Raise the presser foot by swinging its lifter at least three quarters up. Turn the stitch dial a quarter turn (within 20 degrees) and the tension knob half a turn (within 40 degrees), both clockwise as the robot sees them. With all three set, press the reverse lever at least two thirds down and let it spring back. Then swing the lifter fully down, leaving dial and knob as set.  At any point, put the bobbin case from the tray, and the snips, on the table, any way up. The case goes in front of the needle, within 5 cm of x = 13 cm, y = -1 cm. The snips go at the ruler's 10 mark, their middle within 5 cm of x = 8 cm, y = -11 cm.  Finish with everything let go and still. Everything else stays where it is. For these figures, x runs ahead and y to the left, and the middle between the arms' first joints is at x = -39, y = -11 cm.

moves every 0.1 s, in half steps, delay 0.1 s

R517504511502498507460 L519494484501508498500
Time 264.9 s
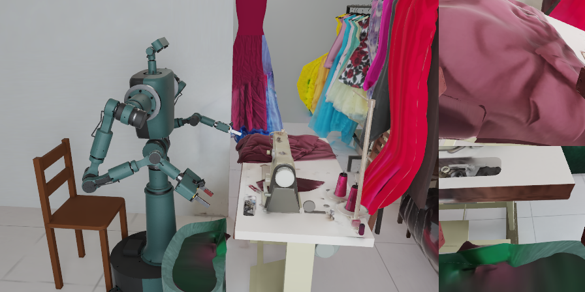C520 R491694609578562491487502401086e371677612 L533688814593535489500469405086e398682824

R538504525504498512460 L538494467503518497500
R558502535506496517460e633542443 L558488454504528495500
R568504541507496522473e660534432 L572482446505534493500
R573504538504494523486 L578478442507536492500
R576504542506494524495 L579480438507536492500
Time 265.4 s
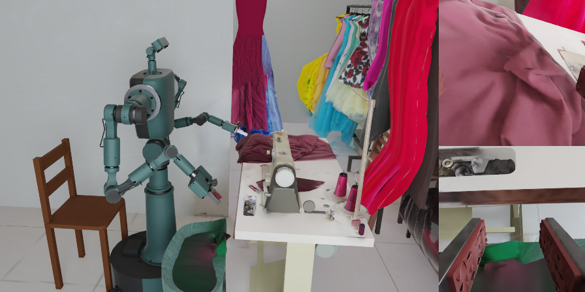C520 R505697616564577496489504401030e399683605 L549685801589531466474473407086e416683841

R575504545506496524500e657494493 L579484438505534491500
R575504545505494526500e648480494 L577486437507534492500
R569506539505494521500 L578492435507532492500
R562512534504496517500 L577494437507530492500
R545518528503498510500 L576500435507530494500
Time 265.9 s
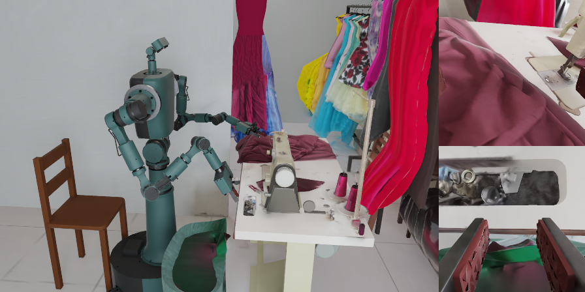C520 R522701626545589502492506401028e431682605 L569682782576527441445480419086e451673860

R532524518e520490493 L576502435505530493500
R519524512e506494485 L575502438505526493500
R514520508 L573506436507526494500
R512514507 L573504436505526493500
R508510507 L573502442505524491500
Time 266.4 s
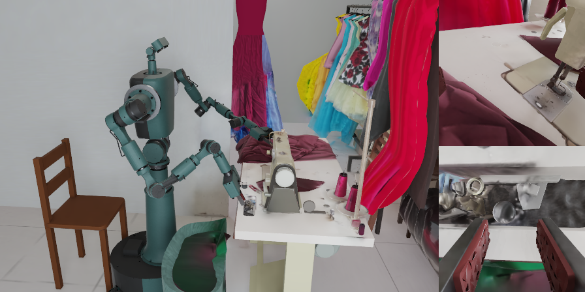C520 R528707629544590503492507401028e436680605 L586687762559526423424486437086e486651862

R508510507 L566494455506520489500
R509510505e502496488 L550512453509520493500e543504414
R507504505e505494487 L525504473506510496500
R503500503 L508498497
R502498505 L505502508
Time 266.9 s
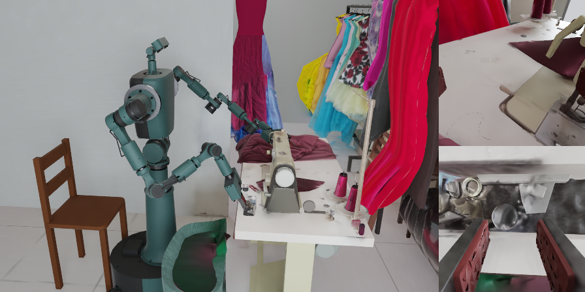C520 R529710629544590503493507401028e436680604 L596686752549525417416491447086e501642848

R502496505 L505502508
R502496505 L505500508
L507502509
L504502506
hold
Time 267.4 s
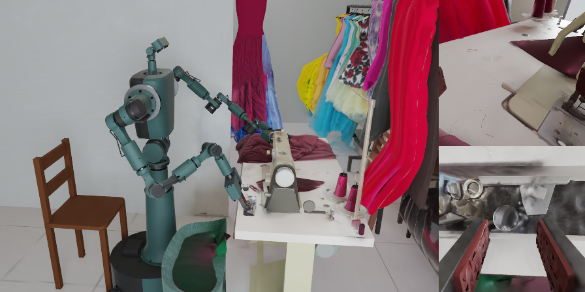C520 R529710630544590503493507401028e437680604 L596687753550525417416491446086e501642847

hold
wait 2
R505506504 L508506478
R509510510 L516514453
R508512507 L517514438
R507512503 L519514432
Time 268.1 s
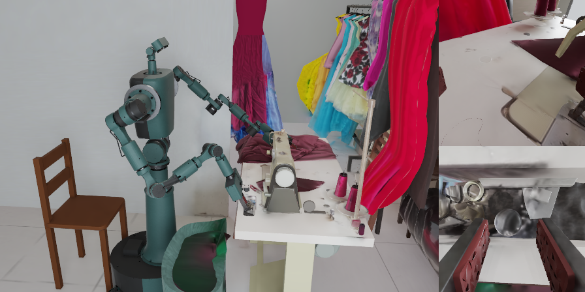C520 R530711630544590503492507401028e437680605 L600690746551526418417491446086e503643840

R506512500 L520512448e506518427
R504510500 L514506456e502518439
R504508500 L517496472501498498500
R504508500 L522490487500494500500
R502506501 L520482493
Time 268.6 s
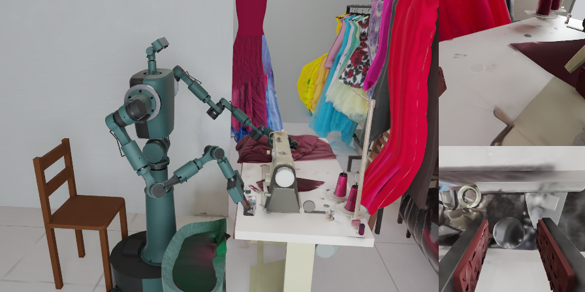C520 R532714630544590503492507401028e437680605 L605691737553526419418492444086e505645826

R502504501e502496488 L519478496500496500500
R502502501500500500482e502496488 L516476497e498504493
R501500498500500500482 L511474498e498504495
R500500500500500500491 L507476498
R500500500500500500491 L505476498500502500500
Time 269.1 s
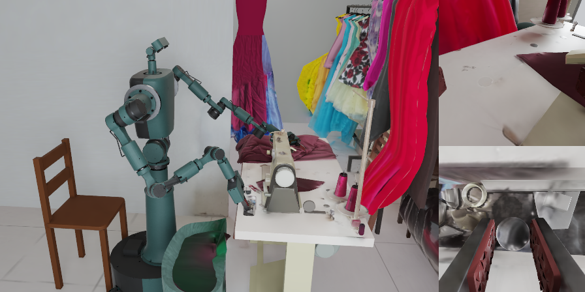C520 R532714631544590503493507401020e437679604 L609685737554526420419492442086e505644825

R500500500500500500491 L496484518500506500500
L487496536500508500500
R490480498 L473498554
R481460499 L464494568e466528590
R487474500 L462496567e462526584
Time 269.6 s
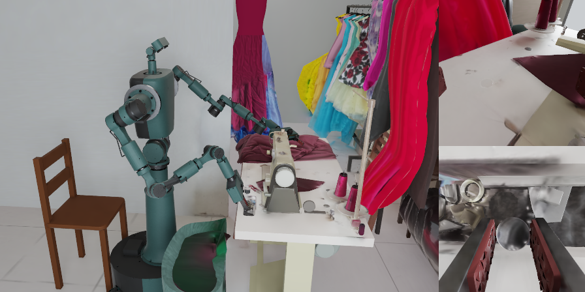C520 R530710631544590503493507401021e438679604 L603680746550525417416491446086e504643835

R496496500 L464498561
L478496535
L496502511
hold
hold
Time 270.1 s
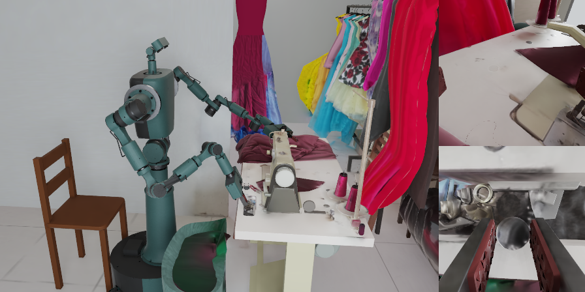C520 R530709631545589503493507401020e439679605 L599679755551526418417491445086e499646847

R498478512
R497456525
R505456560501494498490
R513464590499492497490
R519480608497490497490
R523492614498486495490
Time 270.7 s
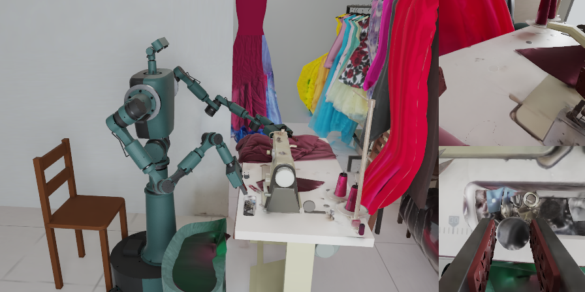C520 R532700648545589504497506400020e447677613 L599679755551526418417491445086e499646847

R523498615498486495490
R523498615498488495490
R523498615497488497490
R523498615497488497490
R525498616500486496490
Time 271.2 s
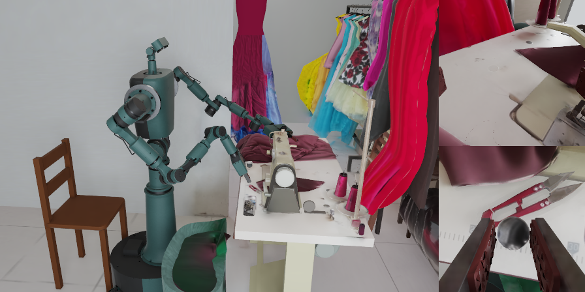C520 R538701680548588508509504401020e455672631 L599679755551526418417491445086e499646847

R523498614500486496490
R523498615498488495490e518468582
R522498617497488497490e515462585
R521498615497486497490
R523498615498486495490
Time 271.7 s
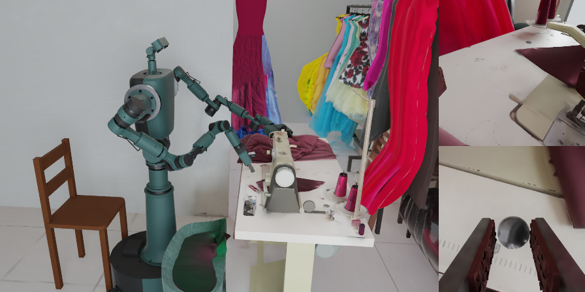C520 R545701711550586512521501402020e461663651 L599679755551526418417491445086e499646847

R523512596500490496490
R524524578499494497490
R519532556
R518536537
R510528519
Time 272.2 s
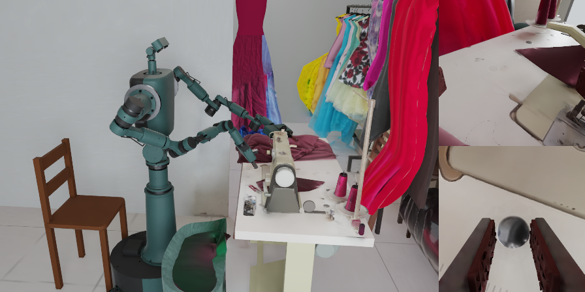C520 R551708729551585514527500404020e463652665 L599679755551526418417491445086e499646847

R502518507
R499510502500500500515
R502502501500500500515
R500502500500500500506
hold
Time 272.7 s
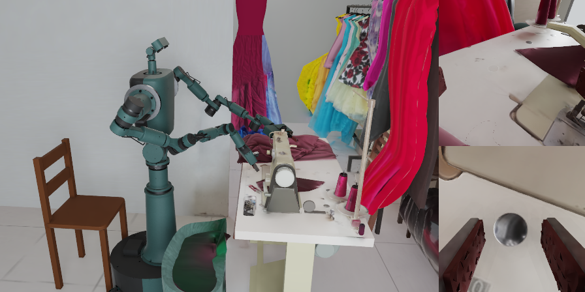C520 R551711730551585514527500404034e462651667 L599679755551526418417491445086e499646847

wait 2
R488480491499504502500
R476458484501506503500
R469456447504526506500
R464458414507548511500
R475478401508558514500
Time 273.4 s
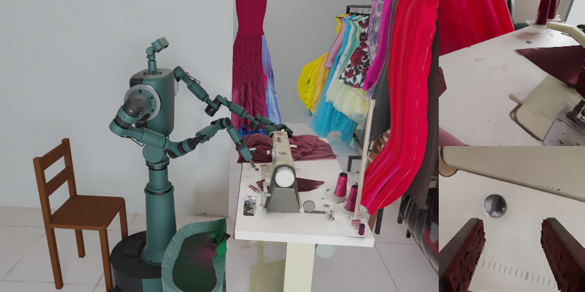C520 R544701720548587506506503400034e462654663 L599679755551526418417491445086e499646847

R488496401509564516500
R492504403511566517500
R491504405509566516500
R492504403509566516500
R494504404509566516500
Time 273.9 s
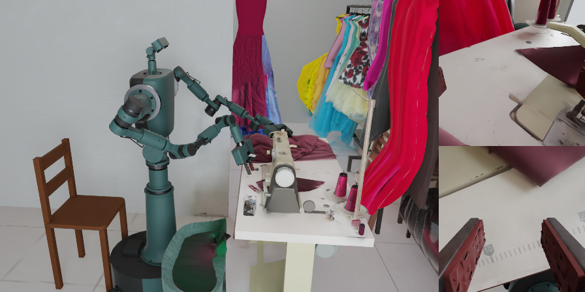C520 R541701694532594489445509417034e464657657 L599679755551526418417491445086e499646847

R497506405509562516500
R499506406510556514500
R506510423505538508500
R511512438502522505500
R506506466501510503500
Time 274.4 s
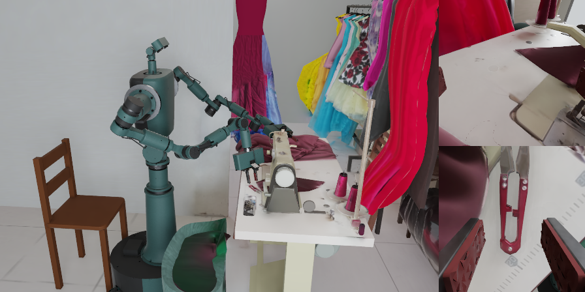C520 R541704672515597484414505449034e468656651 L599679755551526418417491445086e499646847

R502502494
hold
hold
hold
R507510492496500499500
R515520484493498495500
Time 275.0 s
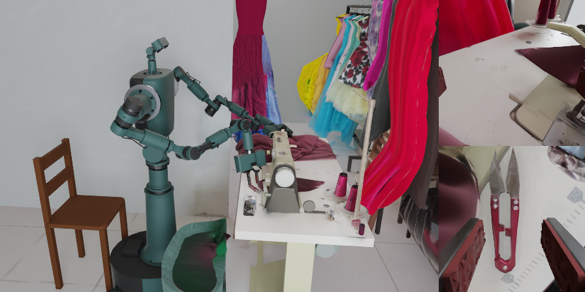C520 R542705670515597483413505450034e469656649 L599679755551526418417491445086e499646847

R515522484491496495500
R513524488493496497500
R507522494
R503518499
R500512500
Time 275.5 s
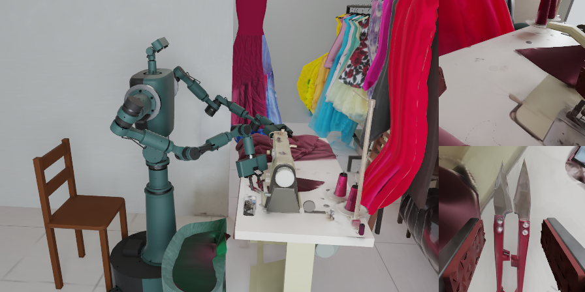C520 R545710668518596479415505448034e469657649 L599679755551526418417491445086e499646847

R501506498
R501502498500500500473
R500500500500500500473
R500500500500500500487
R500500500500500500491
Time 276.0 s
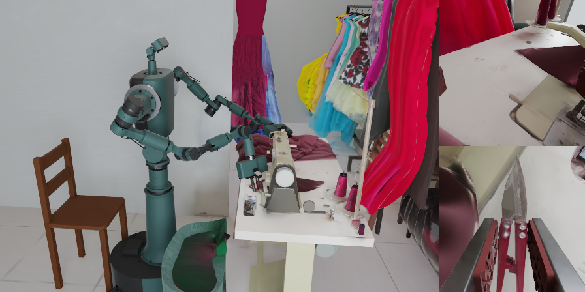C520 R545711668518596479415505448017e468657649 L599679755551526418417491445086e499646847

R500500500500500500491
R500500500500500500491
R492486505
R484470509
R473468532501508496490
R464470557504514495490
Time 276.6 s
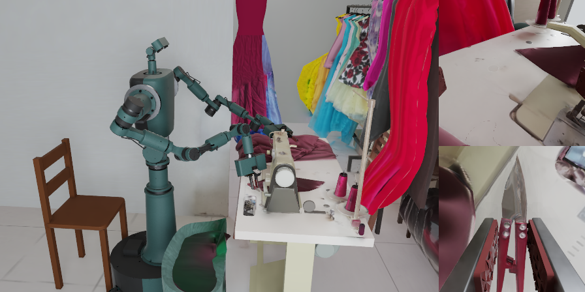C520 R542707669518596478413505451017e467656652 L599679755551526418417491445086e499646847

R476484587511530493490
R489496607514546490490
R493498615515546489490
R494496613515544489490
R496516584511528493490
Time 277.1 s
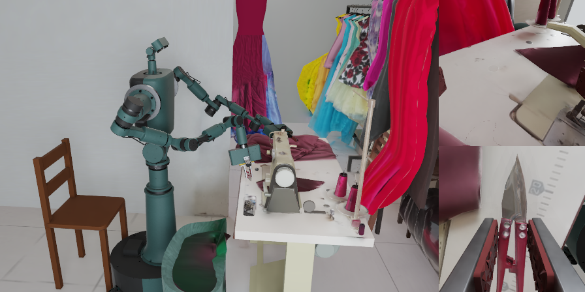C520 R538705697520596482402518490017e465650666 L599679755551526418417491445086e499646847

R500530556505512498490
R501526526
R500520506
R499512502500500500521
R500502500501500498521
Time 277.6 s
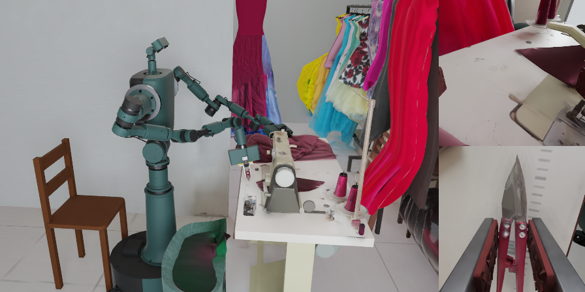C520 R538710704520597484402519495026e465644672 L599679755551526418417491445086e499646847

R500500500500500500510
hold
hold
hold
hold
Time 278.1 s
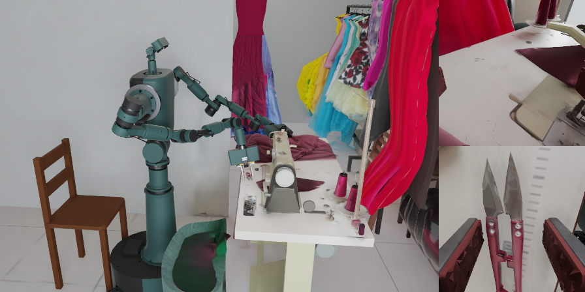C520 R538710705520597484402519495036e464645672 L599679755551526418417491445086e497646849

R496480494496498499534 L482500502499494502460
R492458488493494497534 L464500506501488503460
R489452449472476494519 L443500509502482505464
R486454411453460489500 L435504514502474507482
R484456400443456487500 L426504515502472507493
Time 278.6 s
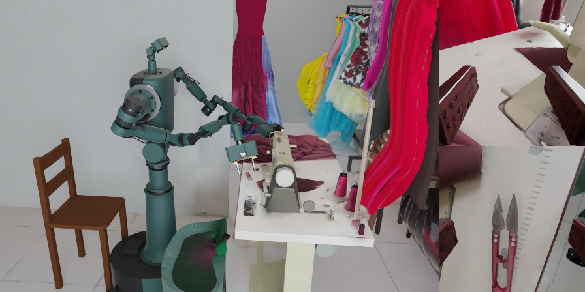C520 R536700694529590469406521473070e461651668 L589678755561528426425489434039e491650857

R484458400441454486500 L419504516502472507500
R492466407441452486500 L419506510500470506500
R497474411439452486500 L420508502497468507500
R503480420439452486500 L423508484490464505500
R507484426439452486500 L428508471485462501500e405636406
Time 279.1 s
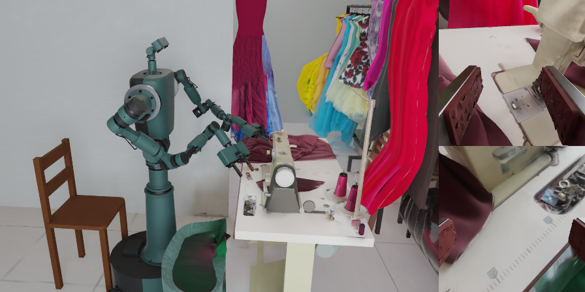C520 R534691670560558446432502426070e454668647 L568679756579529447449483415037e475662857

R509486424439452486500 L438508449480464497500e379646362
R510486427439452486500 L447518437474462496500
R512488430439452486500 L460512429471466493500
R511488431438452487500 L471512425472468489500
R515486433438450487500 L473510424473468488500e407524339
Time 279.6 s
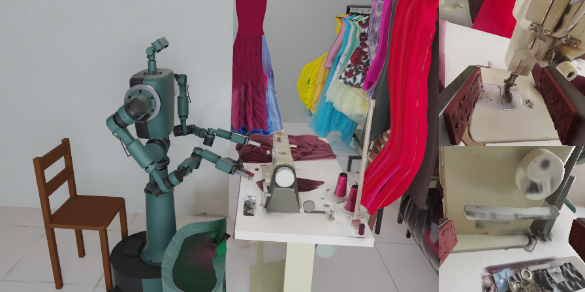C520 R537686652589520460470459414070e450673612 L556681740595514471478464409037e452686823

R518486436439450486500e473458345 L474506426473470488500e431502354
R531490447449460487500e482456382 L490508436478478490500
R544494463460470491500 L503504446485484490500
R528494483481486495500 L518496468493490491500
R507498494 L527494480498498493500
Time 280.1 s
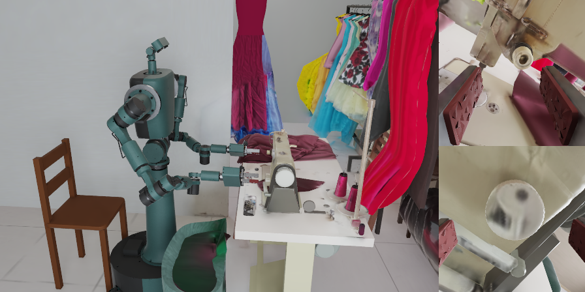C520 R545683640599500487491429430070e447665584 L554684725599502488491450414037e444686797

L518498492
L504498500
hold
hold
R517500500 L517498496
R535500503 L534496494
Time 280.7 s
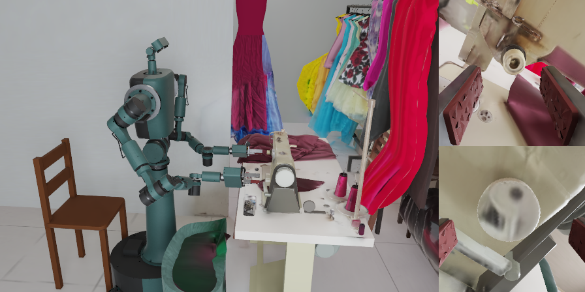C520 R546684641599500488492429430070e448664584 L558683724599500489490450414037e449685794

R538500501 L538496495
R535498498 L536498496
R525498497 L527498497
R515500499 L516498497
R506500500500500500474 L507498498500500500476
